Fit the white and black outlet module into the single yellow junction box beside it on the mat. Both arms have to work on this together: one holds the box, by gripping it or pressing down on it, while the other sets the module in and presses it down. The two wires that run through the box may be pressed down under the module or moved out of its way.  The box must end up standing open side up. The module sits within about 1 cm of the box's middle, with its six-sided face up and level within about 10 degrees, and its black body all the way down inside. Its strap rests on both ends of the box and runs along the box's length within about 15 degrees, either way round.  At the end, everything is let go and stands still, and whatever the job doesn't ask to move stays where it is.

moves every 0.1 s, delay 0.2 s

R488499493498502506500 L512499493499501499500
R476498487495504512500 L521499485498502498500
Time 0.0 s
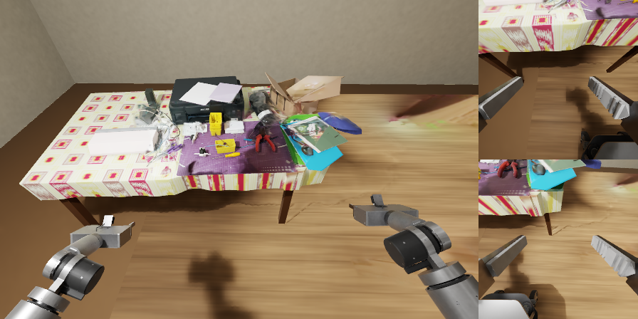C545 R608670364501568573600498500078e615634248 L393687358499568574600502499078e389636238 E500545

R463497480493506518500e495500499 L534498477497503497500
R455496475492508523500e493501496 L542498472497503496500
R451497472490508524500 L547498469496504495500
R448496471490509525500 L549497467496505495500
R447495471490509526500 L550497466496504495500
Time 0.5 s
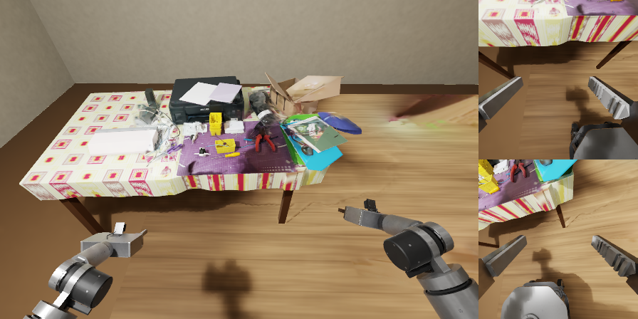C545 R590668353486575564594530486078e609634245 L412685346508571570600495494078e396637230 E500545

R447495470490509526500e482501486 L549498466496504496500e508499483
R447495471490509526500e487501483 L550497467496505496500e501499486
R448496470490508526500 L549497467496505496500
R447495470490509526500 L550497467496504495500
R447494470490509526500e484498473 L550497466496504495500e507498490
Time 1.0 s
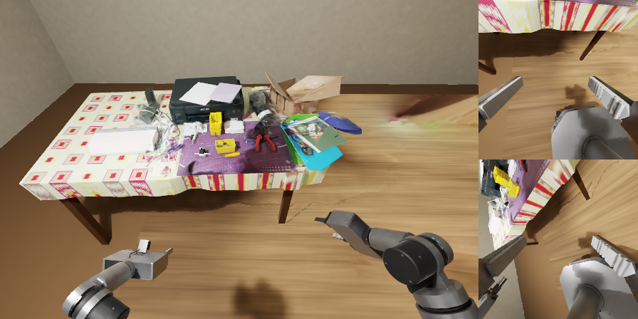C545 R563665338460573556566565462078e597635237 L440682329520574564598486486078e404636221 E500545

R447494471490509526500e490497470 L550497466495505495500e501499494
R449495470490509525500 L549498467496506497500
R452494472491508524500 L546498470497504496500
R456494475492507522500e490492471 L542498472497504496500e505499497
R465496481493506517500e502495478 L532499479497503497500e498502504
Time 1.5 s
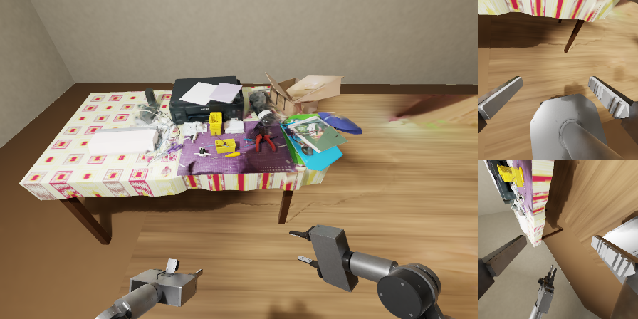C545 R539663324440560553527577443078e588633223 L464680313531576558595477480078e410634215 E500545

R474498485495504513500 L523500485498503499500
R486498492498502507500 L512501492
R495499497 L502501497
L499502500
L499502500
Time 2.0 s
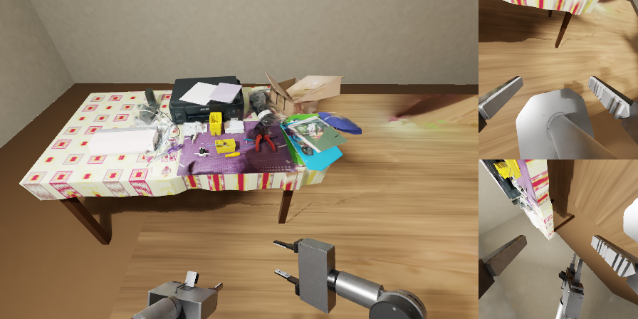C545 R526661317432550553504575434078e585630213 L477679305537576553593472476078e413634214 E500545

hold
L499502500
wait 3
B505501499
B509503498
B514504498
B517506498
B519506499
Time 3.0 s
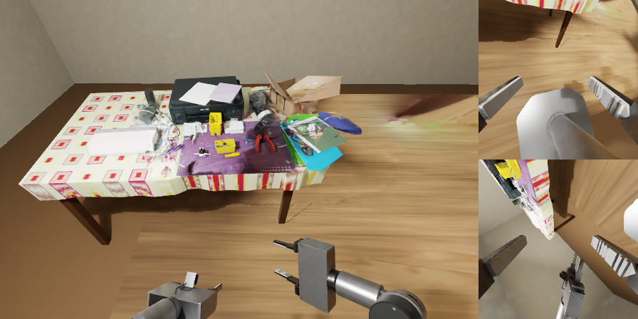C545 R525661317432550553504576435078e585630214 L477679305536576553593472477078e413634214 E500545

B519507499
B519507498
B519507498
B519507498
B519507499
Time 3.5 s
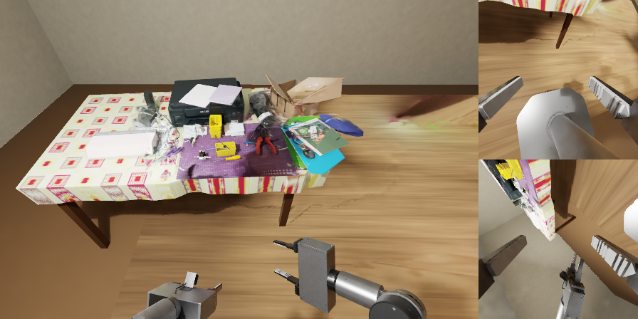C545 R525661317432550553504576435078e585630213 L477679305536576553593472477078e413634214 E500545

B519507499
B519507499
B519507498
B519507498
B519506498
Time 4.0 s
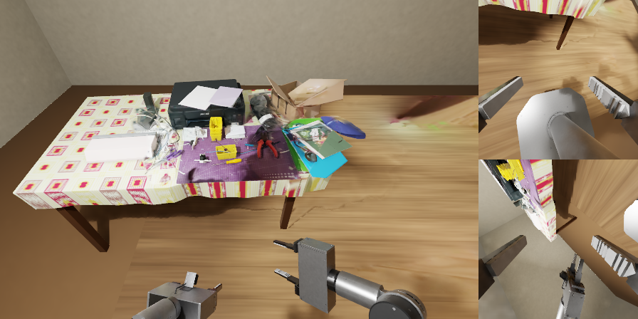C545 R525661317432550553504576435078e585630213 L477679305536576553593472477078e413634214 E500545

B519506498
B519506498
B519507498
B519507499
B519507499
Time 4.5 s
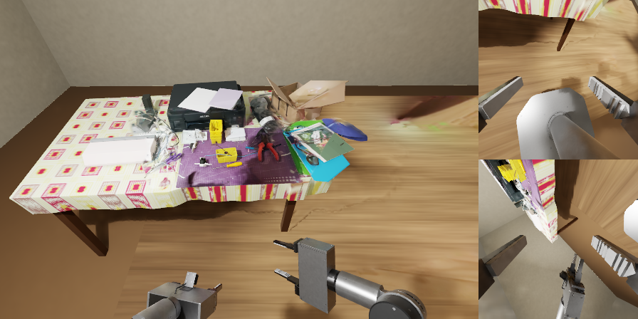C545 R525661317432550553504576435078e585630213 L477679305536576553593472477078e413634214 E500545

B519507499
B519507498
B519507498
B519507498
B519507498
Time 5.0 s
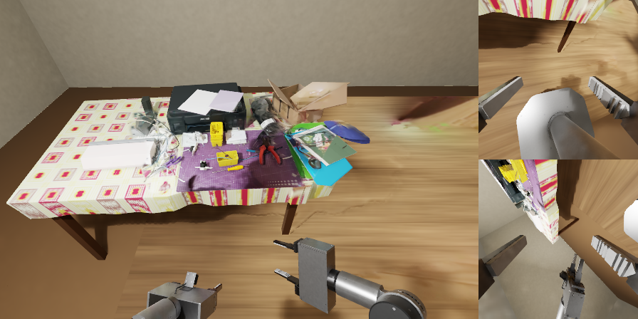C545 R525661317432550553504576435078e585630213 L477679305536576553593472477078e413634214 E500545

B519507498
B518507499
B518507499
B518507499
B519507498
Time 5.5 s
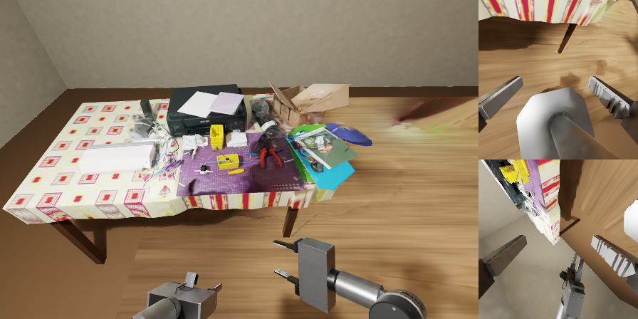C545 R525661317432550553504576435078e585630213 L477679305536576553593472477078e413634214 E500545

B519507498
B519507498
B519507498
B519506498
B519506499
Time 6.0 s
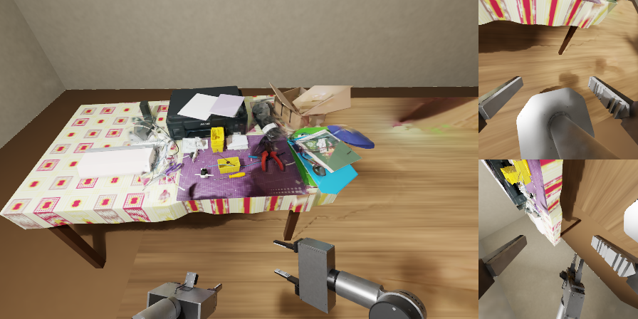C545 R525661317432550553504576435078e585630213 L477679305536576553593472477078e413634214 E500545

B519506499
B519507498
B519507498
B519507498
B519507498
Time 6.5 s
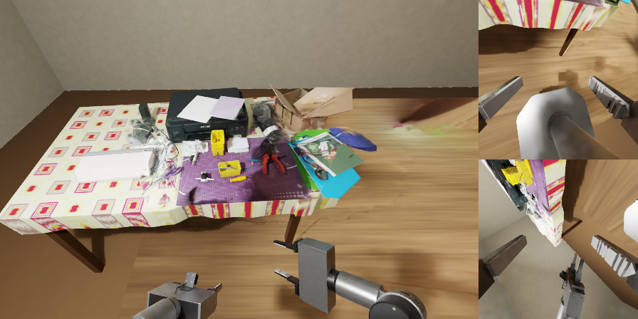C545 R525661317432550553504576435078e585630213 L477679305536576553593472477078e413634214 E500545

B519507498
B519507498
B519507499
B519507499
B519507499
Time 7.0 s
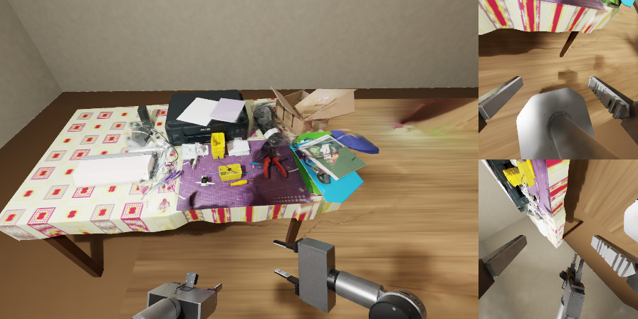C545 R525661317432550553504576435078e585630213 L477679305536576553593472477078e413634214 E500545

B519507498
B519507498
B519507498
B518507498
B518507499
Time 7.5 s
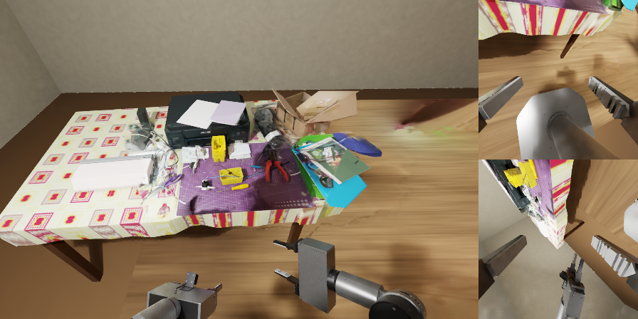C545 R525661317432550553504576435078e585630213 L477679305536576553593472477078e413634214 E500545

B518507499
B519507498
B519506498
B519506498
B519506498
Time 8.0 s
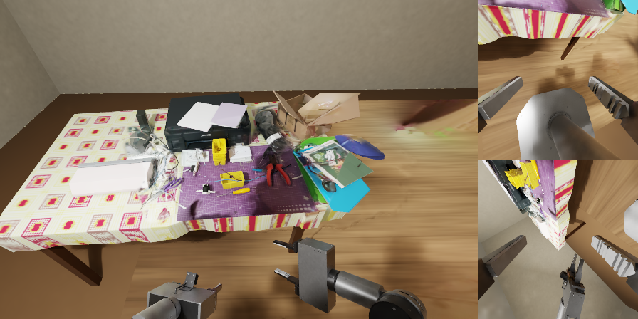C545 R525661317432550553504576435078e585630213 L477679305536576553593472477078e413634214 E500545

B519507498
B519507498
B519507499
B519507499
B519507498
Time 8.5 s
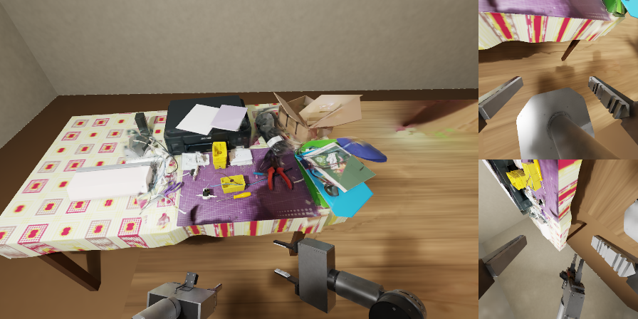C545 R525661317432550553504576435078e585630213 L477679305536576553593472477078e413634214 E500545

B519507498
B519507498
B519507498
B519507499
B519507499
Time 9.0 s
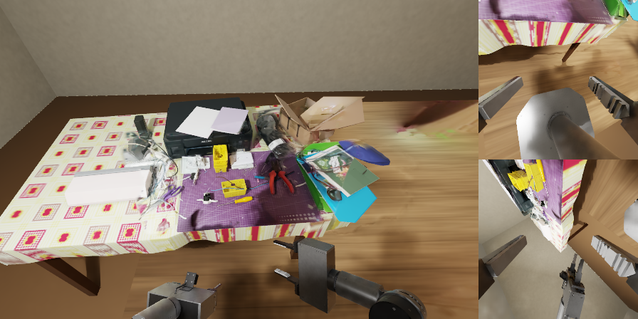C545 R525661317432550553504576435078e585630213 L477679305536576553593472477078e413634214 E500545

B519507499
B519507498
B519507498
B518507498
B518507498
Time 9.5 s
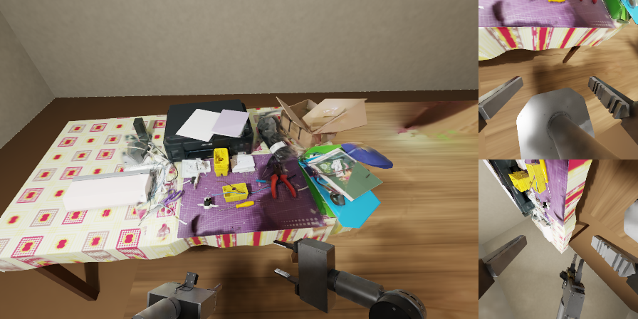C545 R525661317432550553504576435078e585630213 L477679305536576553593472477078e413634214 E500545

B518507498
B519507498
B519507498
B519507499
B519507499
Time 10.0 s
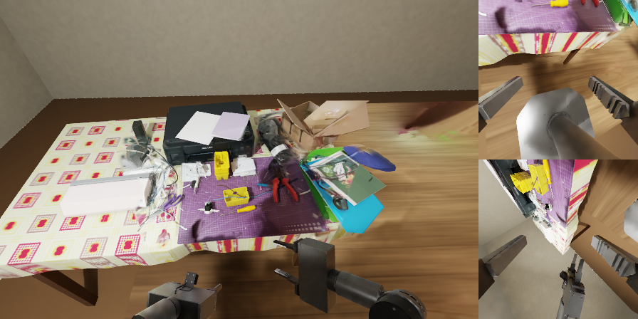C545 R525661317432550553504576435078e585630213 L477679305536576553593472477078e413634214 E500545

B519506498
B519506498
B519506498
B519507498
B519507499
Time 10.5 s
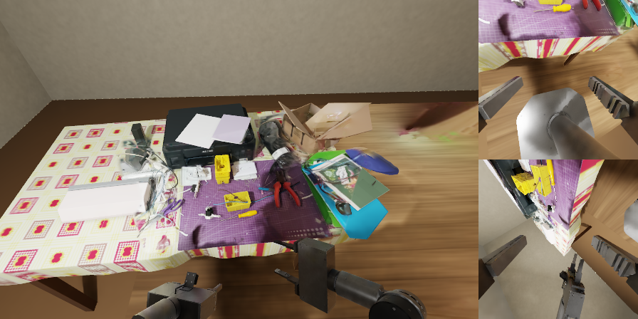C545 R525661317432550553504576435078e585630213 L477679305536576553593472477078e413634214 E500545

B519507499
B519507499
B519507498
B519507498
B519507498
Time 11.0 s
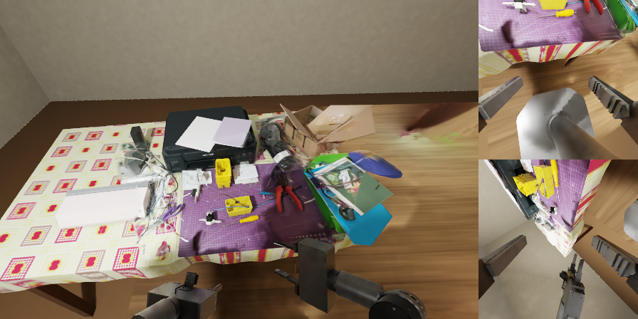C545 R525661317432550553504576435078e585630213 L477679305536576553593472477078e413634214 E500545

B519507498
B518507498
B518507499
B518507499
B519507499
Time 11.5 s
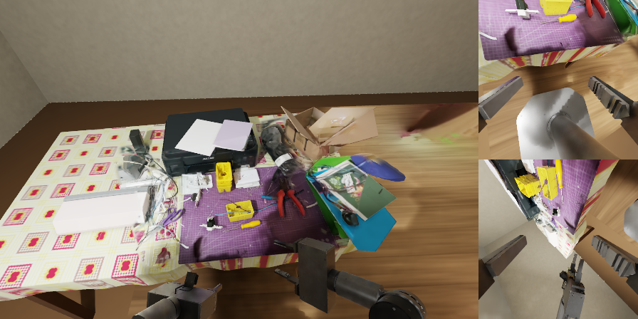C545 R525661317432550553504576435078e585630213 L477679305536576553593472477078e413634214 E500545

B519507498
B519507498
B519507498
B519507498
B519507498
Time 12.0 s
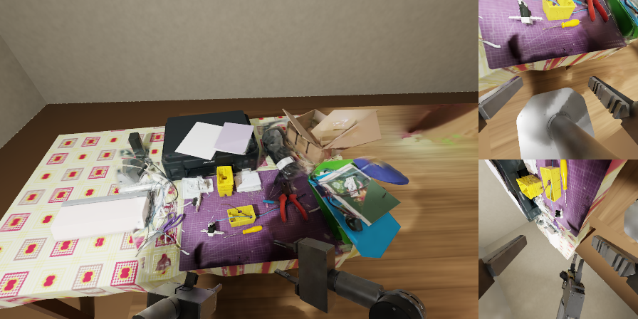C545 R525661317432550553504576435078e585630213 L477679305536576553593472477078e413634214 E500545

B519507498
B519507499
B519507499
B519507499
B519506498
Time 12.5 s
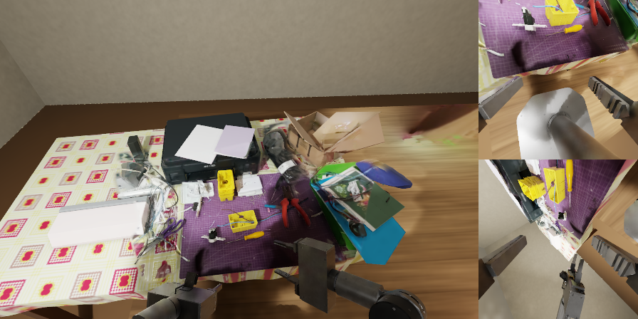C545 R525661317432550553504576435078e585630213 L477679305536576553593472477078e413634214 E500545

B519506498
B519506498
B518507498
B518507498
B518507499
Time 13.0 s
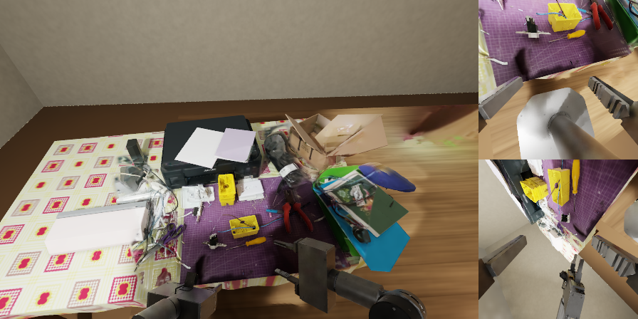C545 R525661317432550553504576435078e585630213 L477679305536576553593472477078e413634214 E500545

B519507499
B519507498
B519507498
B519507498
B519507498
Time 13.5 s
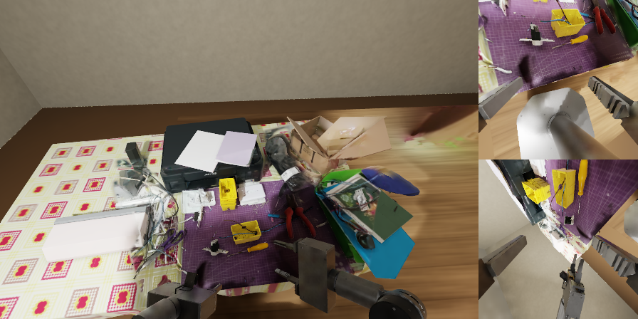C545 R525661317432550553504576435078e585630213 L477679305536576553593472477078e413634214 E500545

B519507499
B519507499
B519507498
B519507498
B519507498
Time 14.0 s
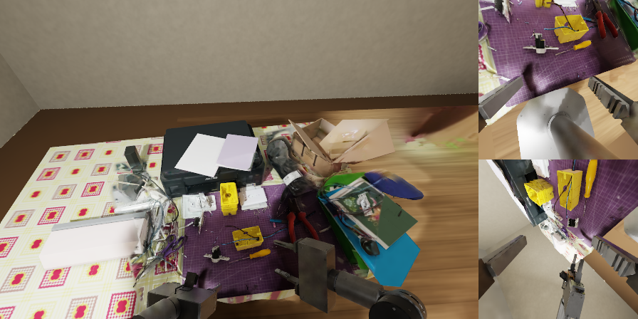C545 R525661317432550553504576435078e585630213 L477679305536576553593472477078e413634214 E500545

B519507498
B519507499
B518507499
B518507498
B518507498
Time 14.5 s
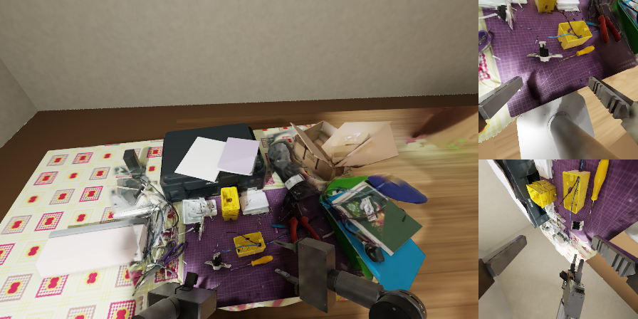C545 R525661317432550553504576435078e585630213 L477679305536576553593472477078e413634214 E500545

B519507498
B519507499
B519507498
B514505499
B509504499
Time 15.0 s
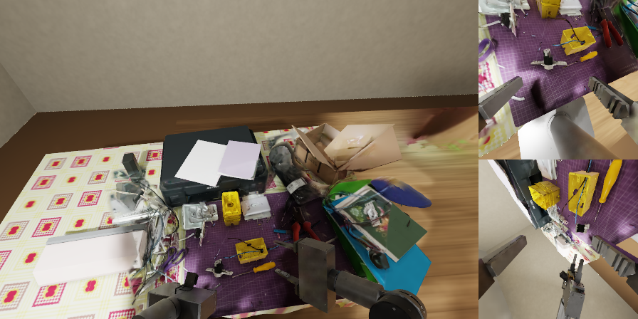C545 R525661317432550553504576435078e585630213 L477679305536576553593472477078e413634213 E500545

B505502500
hold
hold
hold
hold
